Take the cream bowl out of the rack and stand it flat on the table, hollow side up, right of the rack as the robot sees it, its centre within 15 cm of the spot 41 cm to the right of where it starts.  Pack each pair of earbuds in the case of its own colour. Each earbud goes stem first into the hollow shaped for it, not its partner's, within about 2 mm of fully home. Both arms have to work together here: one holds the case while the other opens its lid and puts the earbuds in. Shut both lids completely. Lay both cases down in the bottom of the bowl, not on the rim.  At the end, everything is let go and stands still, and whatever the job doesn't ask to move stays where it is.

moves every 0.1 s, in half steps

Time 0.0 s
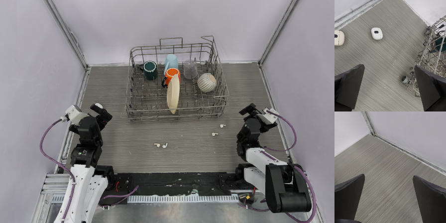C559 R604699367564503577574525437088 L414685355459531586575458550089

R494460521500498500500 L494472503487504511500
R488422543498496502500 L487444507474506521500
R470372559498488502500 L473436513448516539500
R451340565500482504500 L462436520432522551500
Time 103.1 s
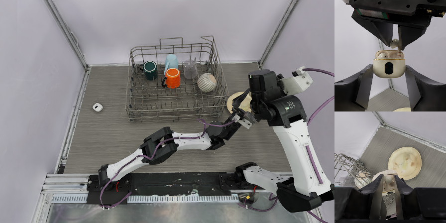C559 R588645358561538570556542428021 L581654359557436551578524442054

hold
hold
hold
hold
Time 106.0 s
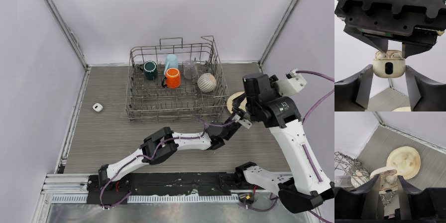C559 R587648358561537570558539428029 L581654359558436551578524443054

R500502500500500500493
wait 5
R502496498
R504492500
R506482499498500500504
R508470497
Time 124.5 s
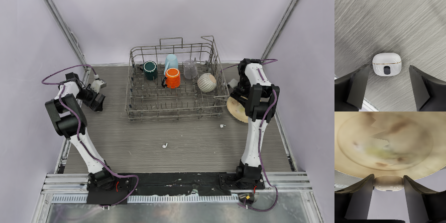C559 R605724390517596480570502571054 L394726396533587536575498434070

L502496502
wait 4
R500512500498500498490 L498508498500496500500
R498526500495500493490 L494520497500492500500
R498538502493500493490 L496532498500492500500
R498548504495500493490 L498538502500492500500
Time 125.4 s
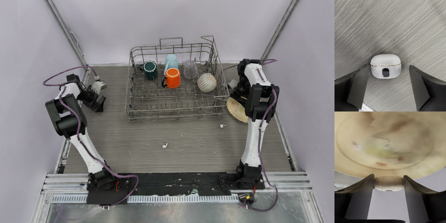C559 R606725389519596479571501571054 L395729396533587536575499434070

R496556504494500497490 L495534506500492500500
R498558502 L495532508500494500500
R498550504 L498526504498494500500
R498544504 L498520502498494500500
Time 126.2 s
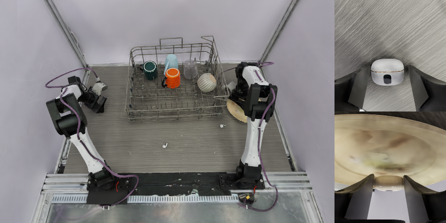C559 R605730390520596479571500571054 L394732397532587538577499436065

R498528500 L498512498496496500493
R498526500 L498512496
R498514502 L498510496
R500502504 L499510494
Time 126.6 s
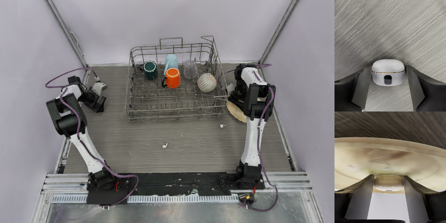C559 R605733389521595477571502571054 L394732397532586538577499437061

R498502502 L499510494496500502485
L499510494496500502485
L501510494496500500489
L501510494496500500492
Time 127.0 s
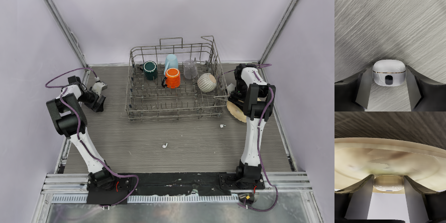C559 R605733389521595477571502571054 L394732398532586539578499437054

L501510494496500502492
L501510494496500502492
L501510494
L499510494
L499510494
L499510494496500500489
L501510494
L499504492
L499498492
L497492492
L497486490
L497486490
L497486492
L497486494
L497486494
L497486494
L497486494
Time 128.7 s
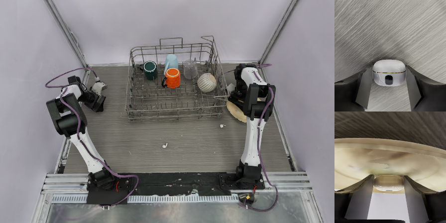C559 R605733389521595477571502571054 L394732398532586539578499437054

L497486494
L496488496
L496488500
L496488504
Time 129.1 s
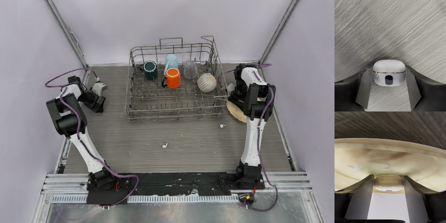C559 R605733389521595477571502571054 L395732396533587536577497437054

L495488508
L495488508506500503490
L497490510506500503490
L497490510506500503490
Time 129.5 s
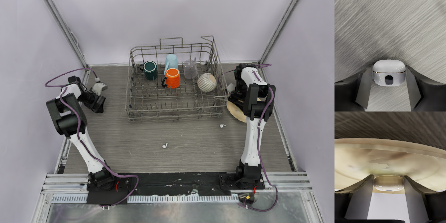C559 R605733390521595477571502571054 L395732395533588535577496437054

L497490508506500503490
L495490508506500503490
L495490508506500503490
R500500500500500500514 L520484502506498503490
R500500500500500500506 L547476495506496503490
R500492500500500500513 L560488488504494500490
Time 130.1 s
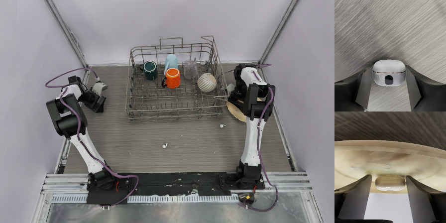C559 R605733390521595477571501571063 L395731395531588537578498438054

R502484498 L572502487
R501464492500500502505 L553518497
R501444488 L530532497498494498490
R502434484 L512526499498494500490
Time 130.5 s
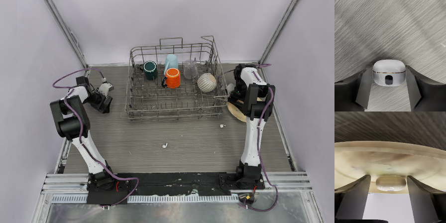C559 R605733390521595477571501571067 L404731394532587538578499437054

R502422480 L506520499
R502422480 L506518497
R506426482 L509520493
R505434486 L511520491
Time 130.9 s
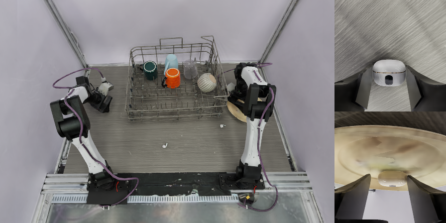C559 R604731389520595477571502571067 L403731395530587540579501439054

R507440487 L511520489
R507444487 L511518489
R507444487 L509514493
R507448489 L504508498
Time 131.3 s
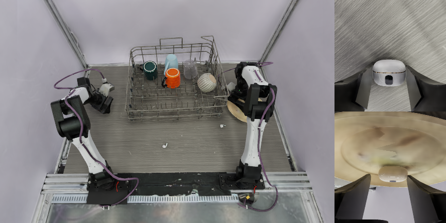C559 R604728388520595477571502571067 L404732395530587539579500439054

R505458492 L502508498498500498514
R505478494 L502508496
R503498494 L500508496
R503510494 L502508496498500498490
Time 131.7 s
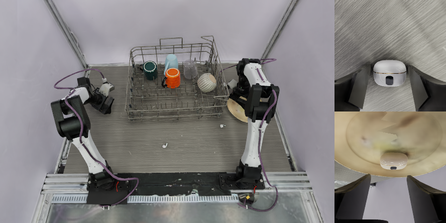C559 R604722388520596478570502571067 L404732395530587539579500439066

R504510498 L503508494498500498489
R504512500 L500508496498500500492
R504510500 L500508496
R504510500 L500508496
R502510500 L500508496
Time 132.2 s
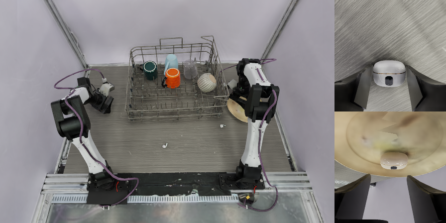C559 R604722387520596478570502571067 L405732395530587539580499439057

R502510500 L500504496498500500510
R502510500 L499502494498500500510
R502510500 L499488492498500500508
R502510500 L497474486
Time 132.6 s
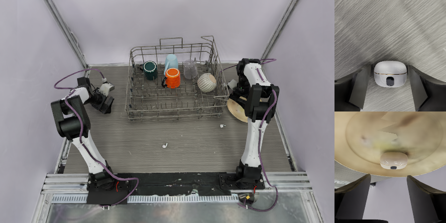C559 R604722387520595478570502571067 L404732395530587540580500439066

R502510500 L496454483498500498500
R502506500 L492436479498500496500
L486432478516500483500
L480426482535498471500
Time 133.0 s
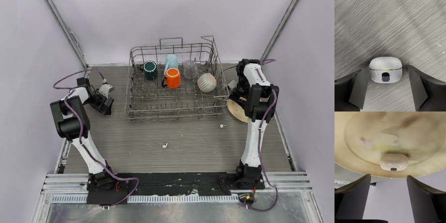C559 R605723387520595477570502571067 L405732392532587537579496439066

L475434485554498463500
L477444490566502460500
L491450511563506472500
L499450528558510482500
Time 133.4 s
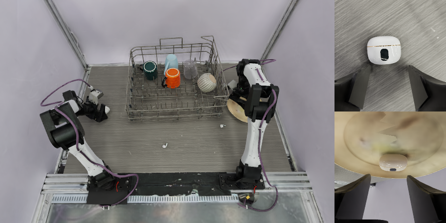C559 R605723388520595478570502571067 L401731385545571554582491444066

L501450534543510492500
L497450532532508497500
L497452528526508501500
L494454521522506502500
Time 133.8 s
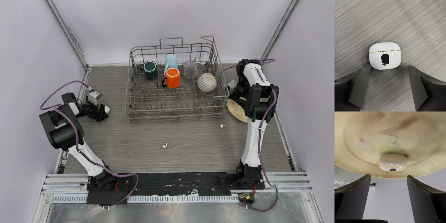C559 R605723388520595478570502571067 L402730387548564560581494441066

L494458518518506502500
L495460514516504502500
L493462513514504501500
L493466511512502503500
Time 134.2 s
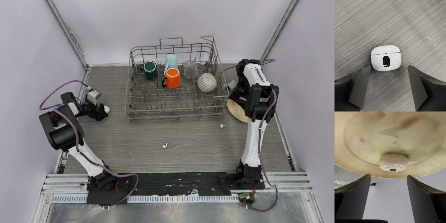C559 R605724387520595477570502571067 L402727388550561562580496440066

L493476509510500503500
L495486508
L495496506
L496502502
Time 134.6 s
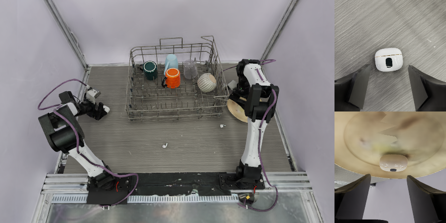C559 R605724387520595477570502571067 L402725389549559564579499439066

hold
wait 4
L504512500498490500500
L508518499498482500500
L512532499496482500500
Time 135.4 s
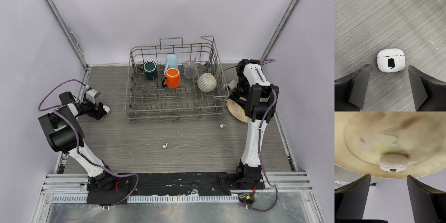C559 R605724387520595477570502571067 L401726389547558566582500442066

L510540501494484499500
L509538511498490502500
L511540511498494502500
L512546501494496501500
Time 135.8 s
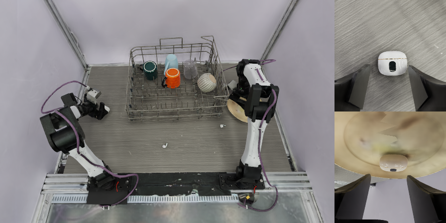C559 R605724387520595477570502571067 L401727391544557570584502446066

L513550495490496499500
L511544493488496499500
L511538491490498499500
L511536489490498501500
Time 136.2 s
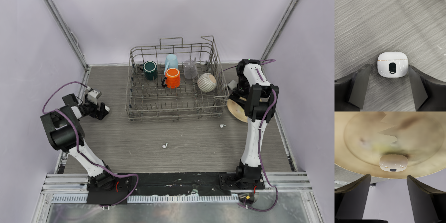C559 R605724387520595477570502571067 L401729392544556570584502446066

L513534489490498501500
L513534487488498499491
L513534487488498499491
L511532487488498499493
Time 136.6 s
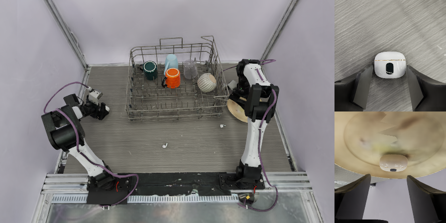C559 R605724387520595477570502571067 L402730391543557569584501446058

L507524491492498499500
L502510496
L501510494
L503510494496500500485
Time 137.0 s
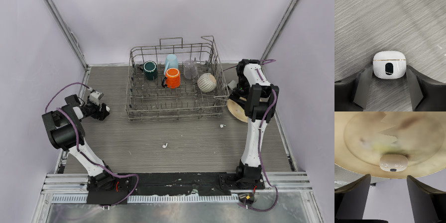C559 R605724387520595477570502571067 L403731391543558569585500447056

L503510494496500500485
L501510494496500500489
L501510494496500500490
L501510494496500500490
L501508494
L501508494
L501502492
L499496490
L497490488
L497486486
L497486486
L497486488
L497484490
L497484490
L497484490
L497484490
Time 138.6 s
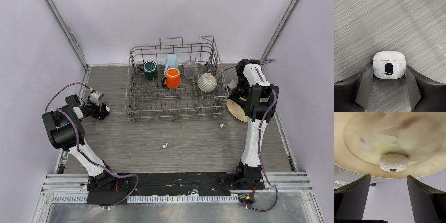C559 R605724387520595477570502571067 L403731391543559569585500447054

L497486490
L496486496
L498488502
L497488506
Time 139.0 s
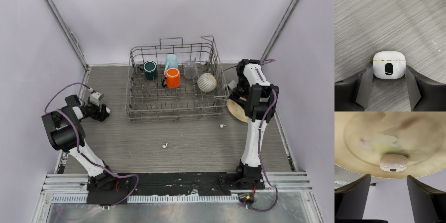C559 R605724387520595477570502571067 L404731388544561566584498446054

L495488510
L495488510
L495488510
L495488510
L495488510
L495488510
L497488510
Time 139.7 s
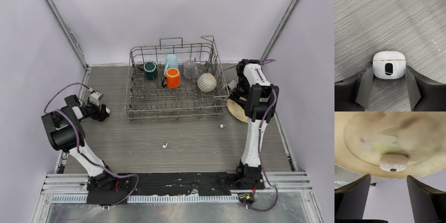C559 R605724387520595477570502571067 L403731388543561566585497447054

L497490510506500501490
L499490510506502501490
L499490510
R502456498510502499500 L491452513507504507490
R505412494520504498500 L483418512507508509490
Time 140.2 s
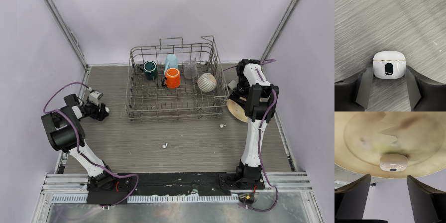C559 R605724387520595477570502571067 L403730389543561567585498447054

R502360484536508498500 L496380516514516522490
R498322476548514499500 L515362514517524534490
R478310460560520500494 L559374508521536548490
R458316454566526505494 L592394507522542561490
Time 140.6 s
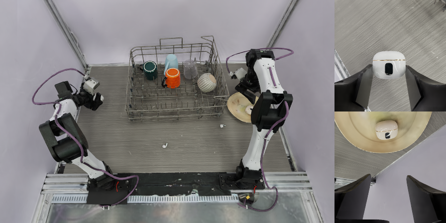C559 R605696383522598502573482565064 L404704394540557572577521440054

R422344452569532509482 L620416510527544567490
R397360465575536514485 L621428512535540572490
R357386482576536522477 L615432512543534571490
R336398496580536528486 L614438509551530568490
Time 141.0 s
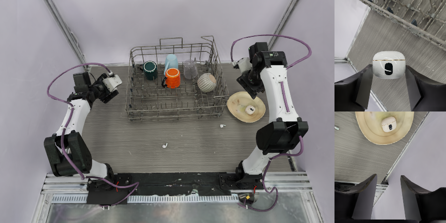C559 R590672373520592533582466546040 L427687396542553573550554432054

R326414507579538538481 L610444501556524562490
R324422512576538546489 L611440499561520556490
R322428514569538555483 L608430489566514547490
R320428514564538561490 L606418483570512539490
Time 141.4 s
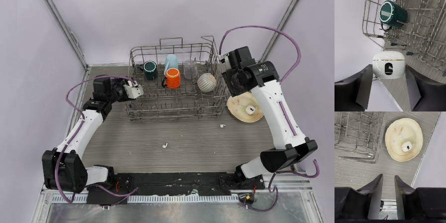C559 R563661369508580559591470528020 L449676392546541579523580445054

R317430506557536568486 L598414466572508527490
R315428499551532571492 L595410455572504519490
R315424485547530577486 L585408438571500509490
R315418477542528581492 L580406428572498501490
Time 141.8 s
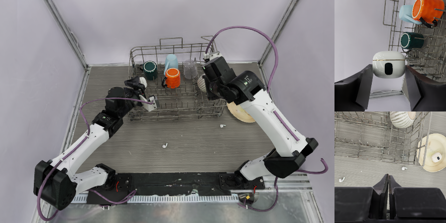C559 R536655363493569572598492517001 L468664382554518582512595472054

R317412465536524586500 L561408410569496489490
R320406456531522590500 L546408398566494481490
R321408446523520591500 L524414384560494466490
R322414436517518590500 L507416374553492455490
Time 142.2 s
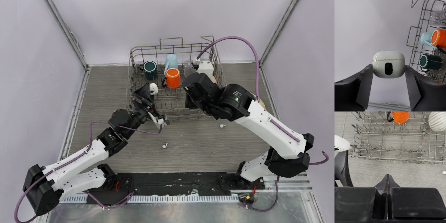C559 R511646352474555579596524516000 L480651363562488578520598499054

R328424430509514587500 L477432371540492442490
R337428425506512585500 L457444373529494435490
R354434433502512579500 L436464401515494431490
R366434438499510574500 L429476429503494432490
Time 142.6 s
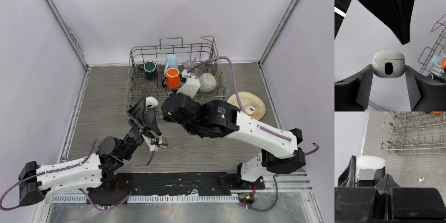C559 R491642339460546579586548516000 L480643343561461569545589511054

R391444463500510560500 L441490472493492447490
R411454481499510550500 L460500500490492463490
R440460498500508538500 L477512514488490479490
R456462502503508528500 L493524513489494491490
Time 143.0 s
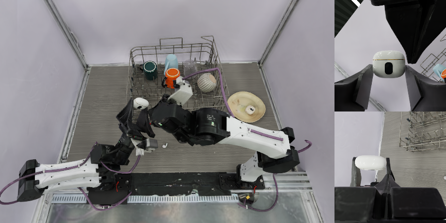C559 R480640334453540579576564513000 L472637338549446568565575512054

R466466501504506522500 L501530514490494497490
R470470501504504519500 L503532512490494501490
R470474499502502516500 L505532513492494503490
R470474499502502516500 L505534513492494503490
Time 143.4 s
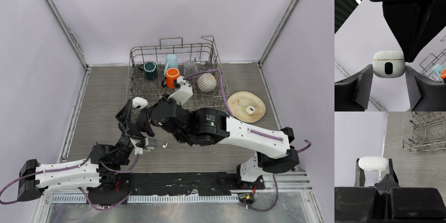C559 R479638334453537580574567512000 L472637338547445569568573511054

R474478499503502512500 L507532511492494503490
R482484498503502510500 L505524507494496503490
R492490499 L500512502
R500494502 L496500500
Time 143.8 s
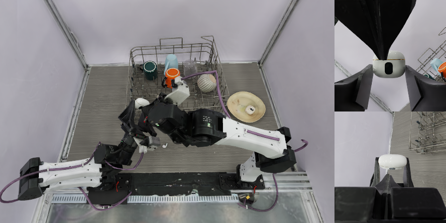C559 R476635334452533581570571512000 L473641340546449573565575510054

L496498498
R504502500
R504504500
R504504500
R504504500
R504504500
R504504500
R504504500
R504504500
R501514510496498498500
R500524520492496499500
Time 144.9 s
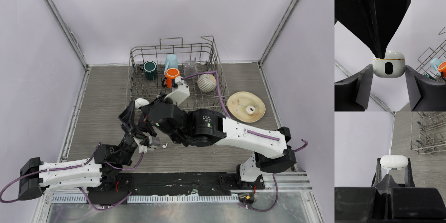C559 R475635334452533581569571512000 L472641340546450573565575510054

R496526524492496499500
R491522529492496501500
R488506521496494504500
R484502517498494504500
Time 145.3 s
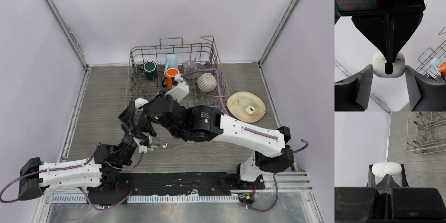C559 R476638338453536580570571510000 L472641340546450573566575510054

R485504509498494502500
R487504509
R489504509
R491504509
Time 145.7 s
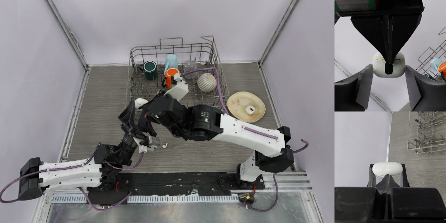C559 R475638338451537579569571510000 L472641340546450573566575510054

R491502509
R491502509
R491502509
R493502509
